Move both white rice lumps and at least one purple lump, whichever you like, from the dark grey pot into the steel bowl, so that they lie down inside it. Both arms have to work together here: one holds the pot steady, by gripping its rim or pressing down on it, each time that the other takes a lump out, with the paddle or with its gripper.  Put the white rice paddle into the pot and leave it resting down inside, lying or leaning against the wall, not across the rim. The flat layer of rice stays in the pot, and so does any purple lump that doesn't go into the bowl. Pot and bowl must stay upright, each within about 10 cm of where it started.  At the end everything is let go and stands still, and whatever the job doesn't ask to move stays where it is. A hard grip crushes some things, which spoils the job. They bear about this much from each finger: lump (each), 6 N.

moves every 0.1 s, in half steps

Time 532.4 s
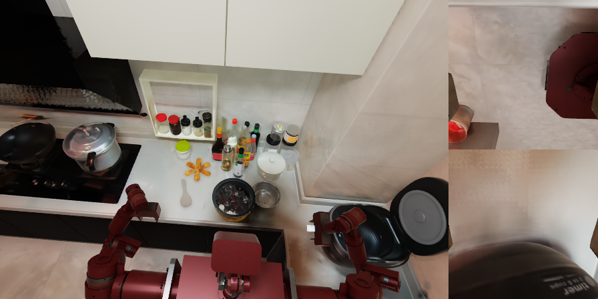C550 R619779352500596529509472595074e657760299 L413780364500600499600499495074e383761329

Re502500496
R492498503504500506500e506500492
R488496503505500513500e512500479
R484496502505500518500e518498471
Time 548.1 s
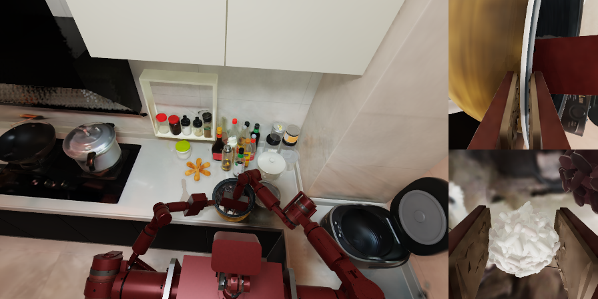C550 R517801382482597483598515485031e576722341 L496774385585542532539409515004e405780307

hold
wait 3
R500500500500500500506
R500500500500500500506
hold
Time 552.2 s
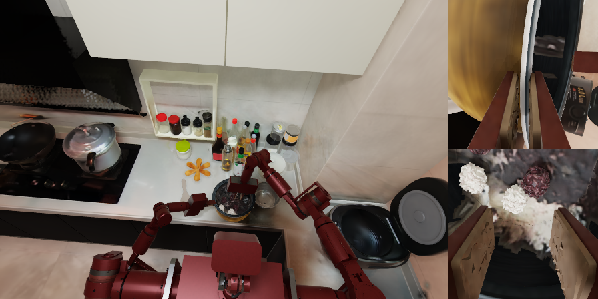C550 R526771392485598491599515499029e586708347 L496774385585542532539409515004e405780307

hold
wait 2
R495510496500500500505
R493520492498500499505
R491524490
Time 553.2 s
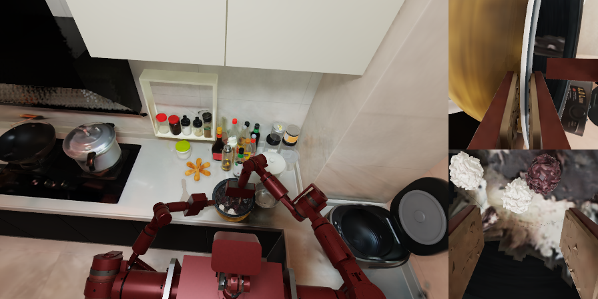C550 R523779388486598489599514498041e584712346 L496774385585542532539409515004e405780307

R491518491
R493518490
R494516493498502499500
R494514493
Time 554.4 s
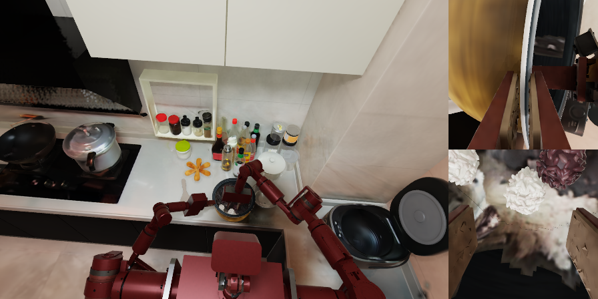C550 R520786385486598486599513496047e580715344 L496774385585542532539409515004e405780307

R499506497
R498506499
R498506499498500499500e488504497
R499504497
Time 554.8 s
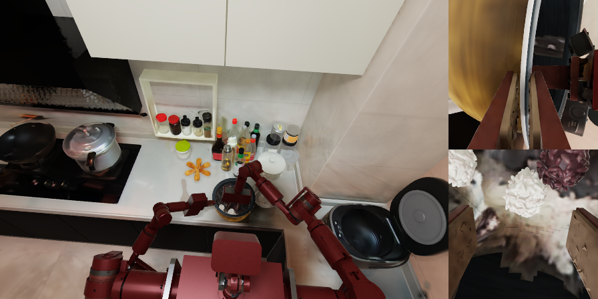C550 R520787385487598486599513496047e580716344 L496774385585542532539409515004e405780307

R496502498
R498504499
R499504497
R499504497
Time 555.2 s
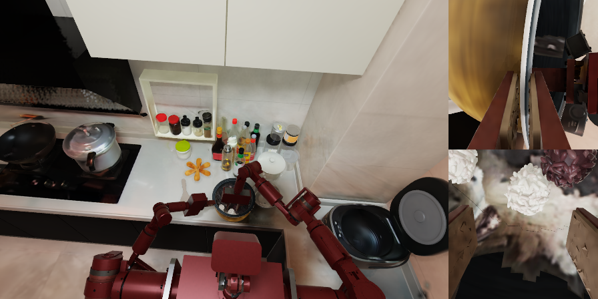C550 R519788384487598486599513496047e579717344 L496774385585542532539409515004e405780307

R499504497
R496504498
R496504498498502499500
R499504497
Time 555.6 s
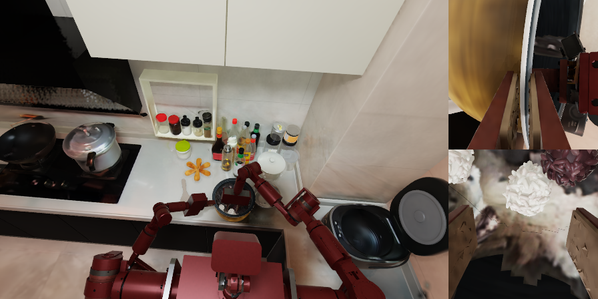C550 R519789383487598485599512495047e578717343 L496774385585542532539409515004e405780307

R499504497
hold
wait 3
R499508502
R500516500
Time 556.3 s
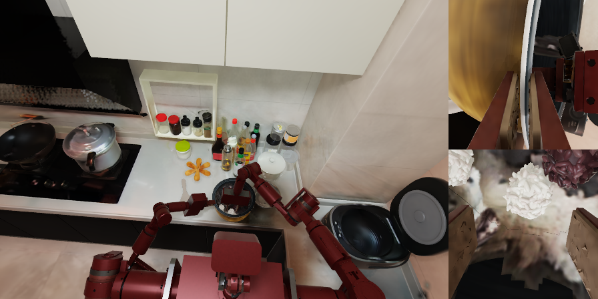C550 R519791383487598485599512495047e578717343 L496774385585542532539409515004e405780307

R500518500
R500518500
R500514500
R500512500
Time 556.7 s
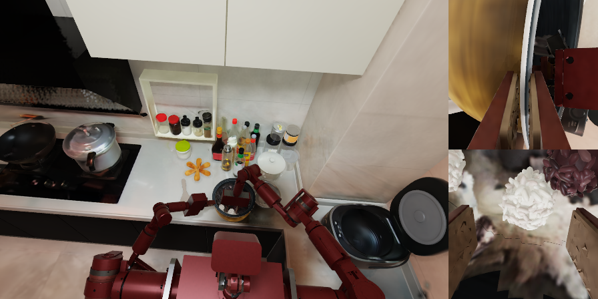C550 R519794383487598485599512495047e577718343 L496774385585542532539409515004e405780307

R500512500
R500512500
R502510501
R500508500
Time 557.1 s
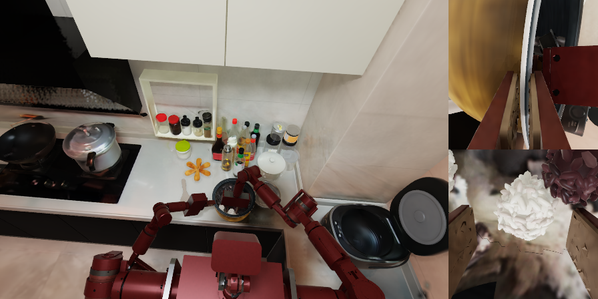C550 R519796384487598485599512495047e577719342 L496774385585542532539409515004e405780307

R500508500
R500508500
R500506500
R500504500
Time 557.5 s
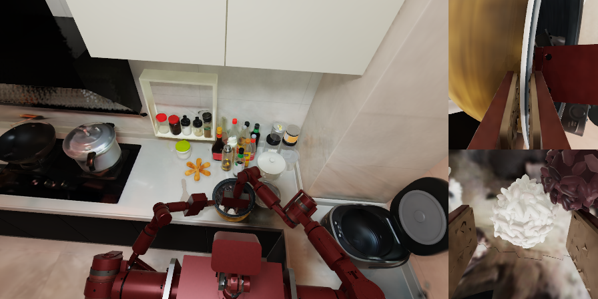C550 R519798384487598485599512495047e577719342 L496774385585542532539409515004e405780307

R500506500
R500506500
R500504500
R500504500
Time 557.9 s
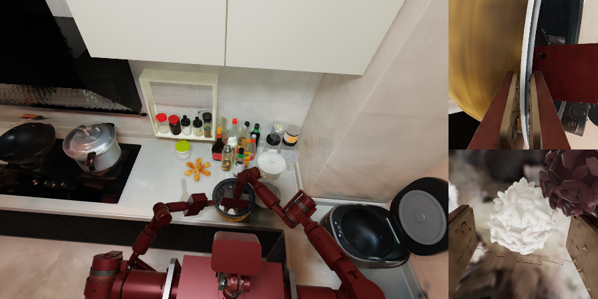C550 R519799384487598485599512495047e576720342 L496774385585542532539409515004e405780307

R500504500
R500504500
R500506500e497512497
R498506499e497514497
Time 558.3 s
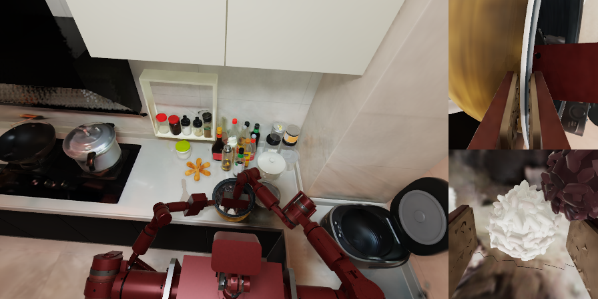C550 R519800384487598485599512495047e576721341 L496774385585542532539409515004e405780307

R501506498
R503506499
hold
R498500499500500500481
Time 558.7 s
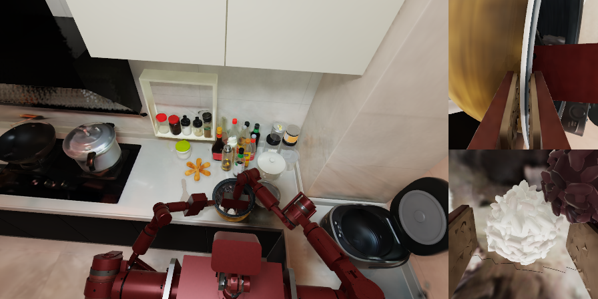C550 R519801383487598485599512495041e576722341 L496774385585542532539409515004e405780307

R500500500500500500481
R500500500500500500494
hold
hold
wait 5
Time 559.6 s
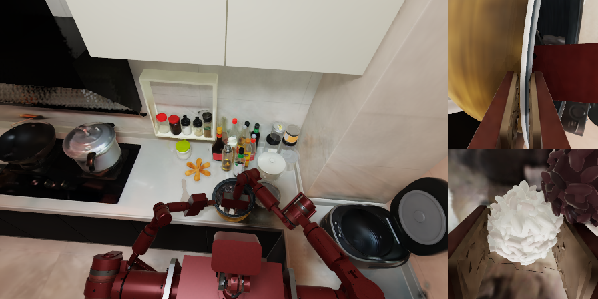C550 R519801383487598485599512495030e576722341 L496774385585542532539409515004e405780307

R500500500500500500507
R500500500500500500507
hold
hold
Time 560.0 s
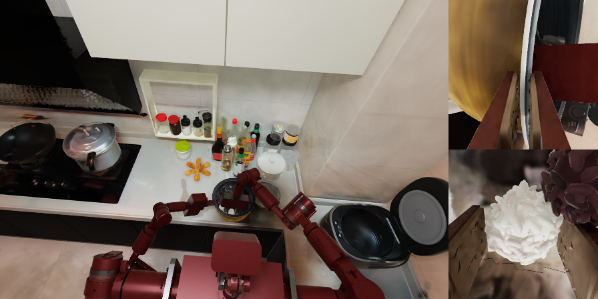C550 R519801383487598485599512495037e575722341 L496774385585542532539409515004e405780307

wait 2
R499502502
R500502504
hold
R500500500500500500491
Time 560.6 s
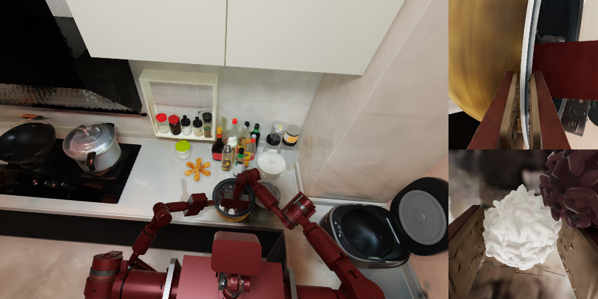C550 R519801384487598485599512495034e575721341 L496774385585542532539409515004e405780307

R500502500500500500491
hold
hold
hold
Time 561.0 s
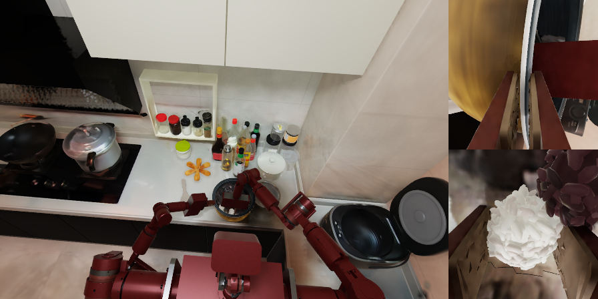C550 R519801384487598485599512495030e575721341 L496774385585542532539409515004e405780307

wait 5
R500488500
R500476500
R500472500
R502472501
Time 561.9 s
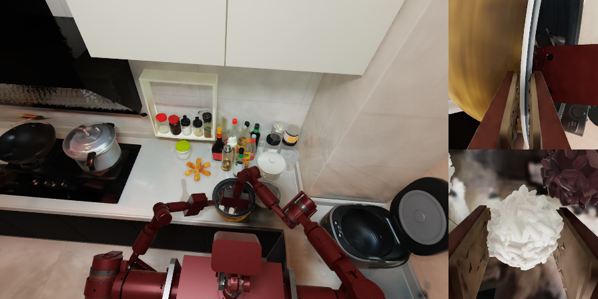C550 R519797384487598485599512495030e576720342 L496774385585542532539409515004e405780307

R501472503
R501480503
R505482504
R510478507502500501500
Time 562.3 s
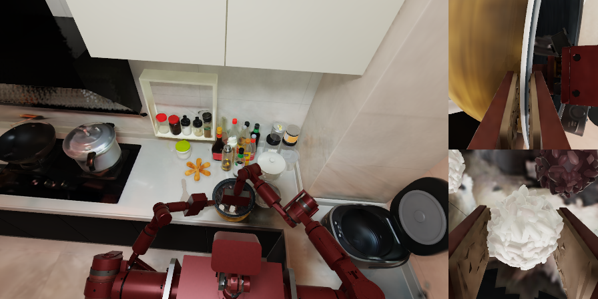C550 R520792385487598485599512495030e577719343 L496774385585542532539409515004e405780307

R513478510
R513478510503498499500
R512476508
R512476508
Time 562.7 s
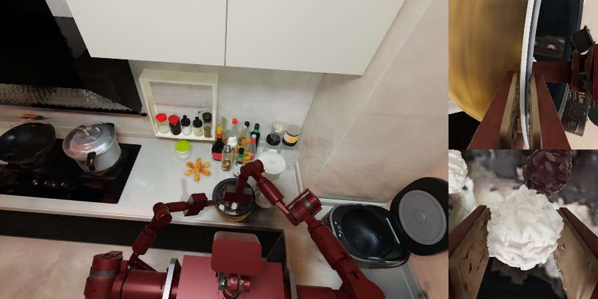C550 R523787386488598487599512496030e580717344 L496774385585542532539409515004e405780307

R508484506
R509488509
R515484511502500501500
R518482513
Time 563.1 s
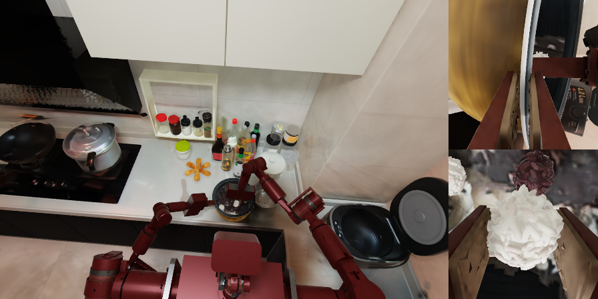C550 R525783388488598487599512496030e582716345 L496774385585542532539409515004e405780307

R518482513502498501500
R516482514
R516482514
R511486509503500499500
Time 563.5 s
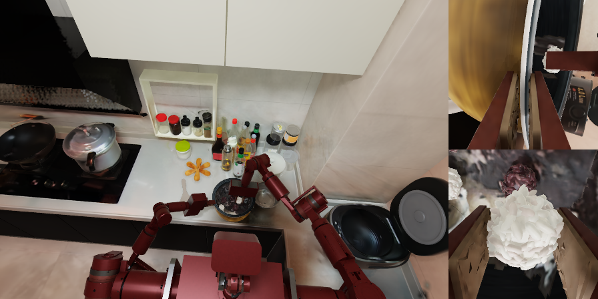C550 R529780391487599488599512497030e584714346 L496774385585542532539409515004e405780307

R514488508
R517484512
R518482513502500501500
R517482512
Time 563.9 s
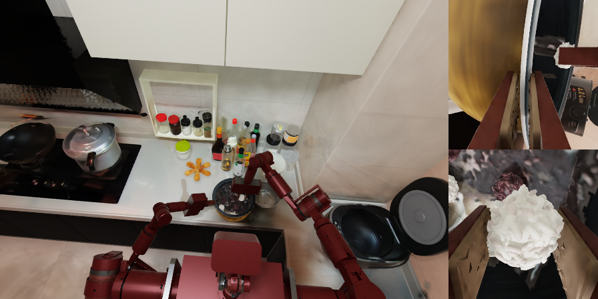C550 R532776394488599490599512498030e587712347 L496774385585542532539409515004e405780307

R517482512
R516482514502500501500
R513486510
R514486508502498501500
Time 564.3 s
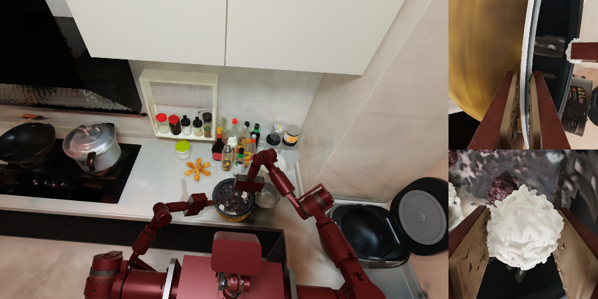C550 R536773396487599491599512498030e589710347 L496774385585542532539409515004e405780307

R515484511
R516482514
R517482512503500499500
R517482512
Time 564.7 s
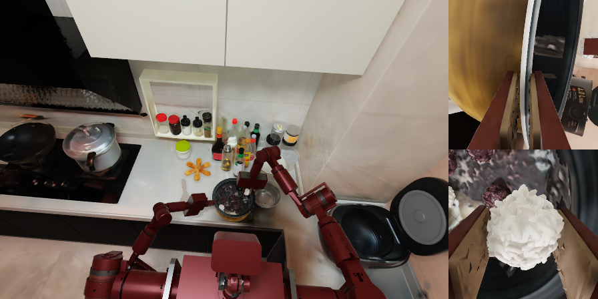C550 R539769399487599492599513499030e591708348 L496774385585542532539409515004e405780307

R518482513
R513486510502500501500
R511486509
R515484511502500501500
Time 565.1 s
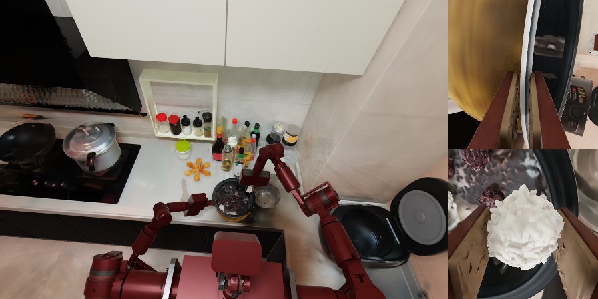C550 R542766401487599493599513499030e592706348 L496774385585542532539409515004e405780307

R517482512
R518482513502498501500
R511488509
R503496503
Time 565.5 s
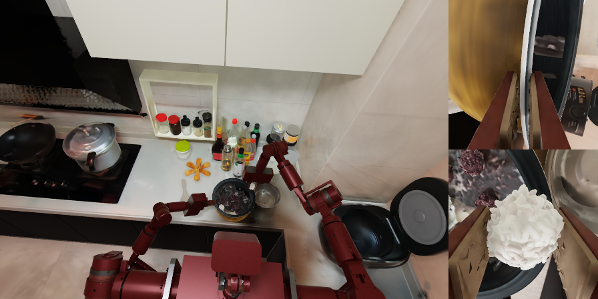C550 R545763403487599494599513500030e594704349 L496774385585542532539409515004e405780307

hold
hold
hold
R529518519505500498500e525510503
R594562555517496497500e577528504
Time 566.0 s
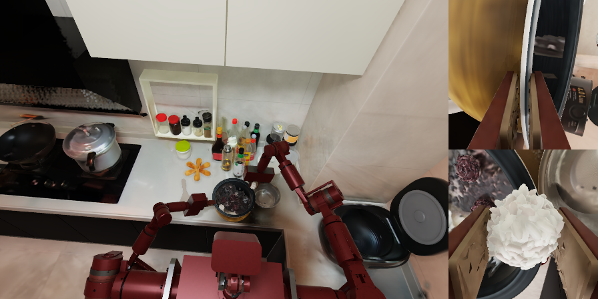C550 R550766407487599498599513502030e597705349 L496774385585542532539409515004e405780307

R642594566522492495500e615540499
R621580543514494493500e592532495
R554534516504498495500e537512497
R508506501
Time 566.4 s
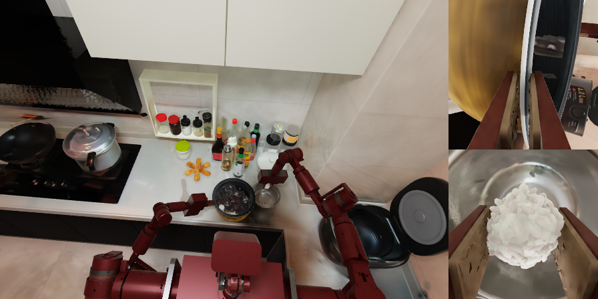C550 R569779414491599506599508506030e612710349 L496774385585542532539409515004e405780307

hold
hold
hold
R499548502502496501500e500526496
R497640497504490500500e495572487
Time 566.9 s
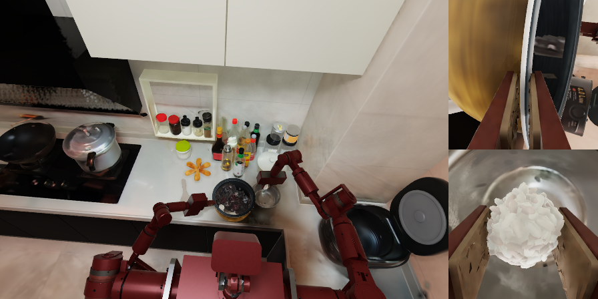C550 R569787415490599508599509509030e612713348 L496774385585542532539409515004e405780307

R499658487503490499500e492580483
R500578489e493538490
R499514497
hold
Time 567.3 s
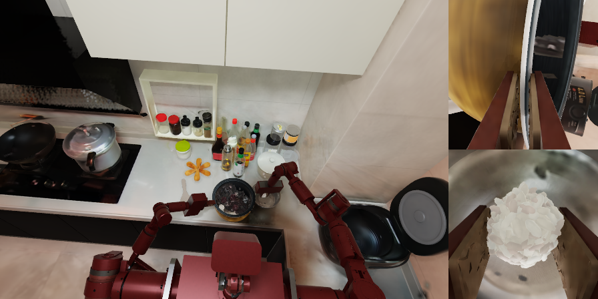C550 R569803413491599508599508512030e611722346 L496774385585542532539409515004e405780307

hold
hold
hold
R500500500500500500517
R500500500500500500518
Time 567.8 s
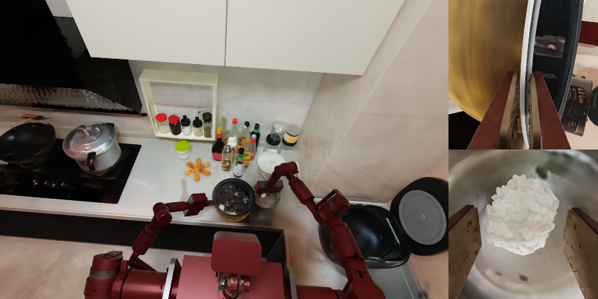C550 R569803413491599508599508512045e612722346 L496774385585542532539409515004e405780307

R500500500500500500505
hold
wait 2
R500488500
R500476500
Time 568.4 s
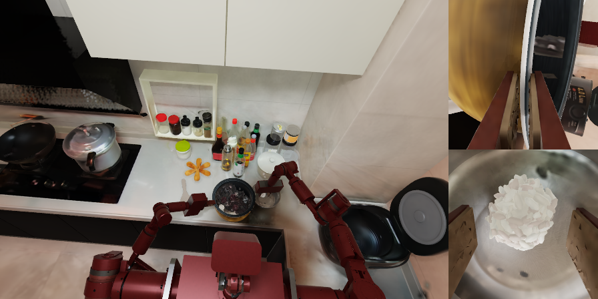C550 R569801413491599508599508512047e612722346 L496774385585542532539409515004e405780307

R500472500
R502474501
R502474501
R500482500
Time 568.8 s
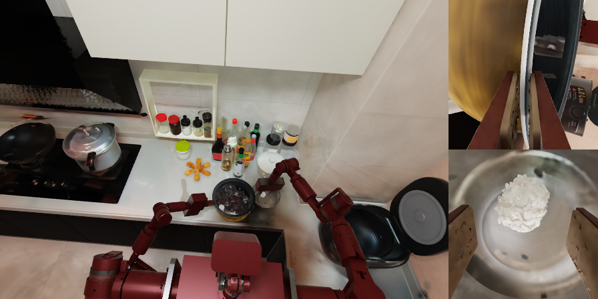C550 R569796413491599508599508512047e613719347 L496774385585542532539409515004e405780307

R500482500
R500476500
R499472502
R500472500
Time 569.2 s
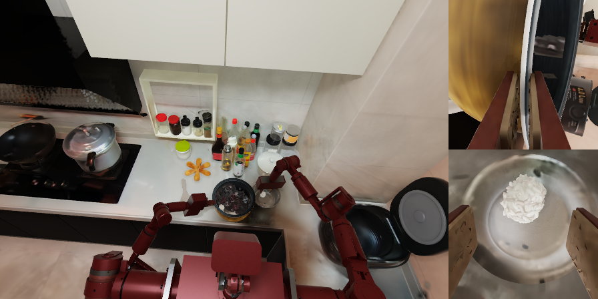C550 R569790413491599508599508513047e614717347 L496774385585542532539409515004e405780307

R500484500
hold
hold
hold
R468446499500486500500e477470507
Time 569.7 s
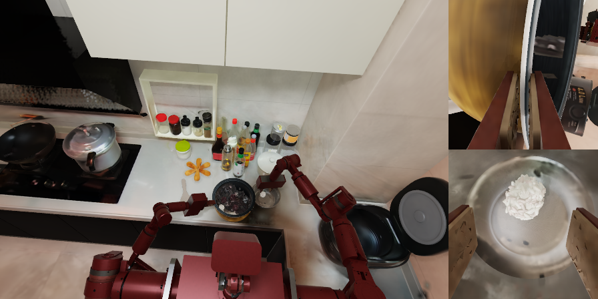C550 R568787413491599507599508514047e612713348 L496774385585542532539409515004e405780307

R399328486501452498500e427404516
R356252455502428496500e394356507
R382298445502442496500e413380494
R451412472501476498500e463450494
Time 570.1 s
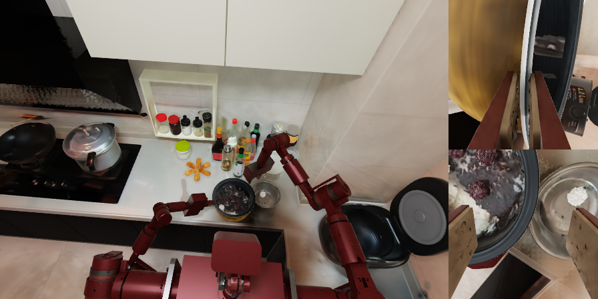C550 R545748405490599504585507552047e597693349 L496774385585542532539409515004e405780307

R492484494
hold
hold
hold
R492528499501500498500e496516500
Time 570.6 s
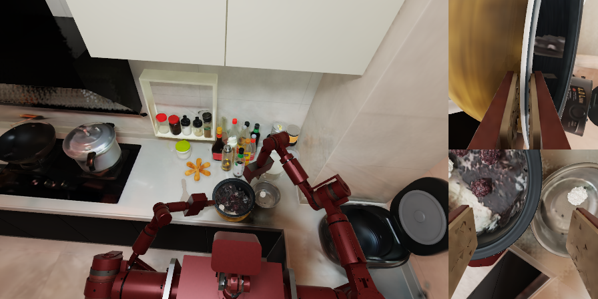C550 R545748405490599504585506553047e595694348 L496774385585542532539409515004e405780307

R464596486501496494500e480554500
R436664462500488491500e460592495
R416692438500484491500e454610486
R418670428500484496500e454598480
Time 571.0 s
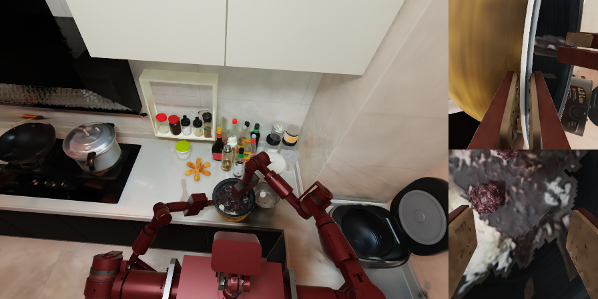C550 R531781396495600504581501559047e589710347 L496774385585542532539409515004e405780307

R441606445500486500500e471564482
R476542476498494499500e484526491
R494508495
hold
